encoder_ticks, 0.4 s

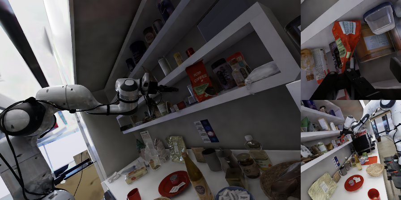R joints 23 -6 -36 -111 -50 161 71, 694 -170 621, 78 -40 -48, 57 77 29, 60. Camera 141 -663 557, 58 81 10, 76 -49 -43
2312,1976,1642,782,1479,3878,2860,60

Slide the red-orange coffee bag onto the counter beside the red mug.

2263,1972,1669,790,1306,3870,3060,60
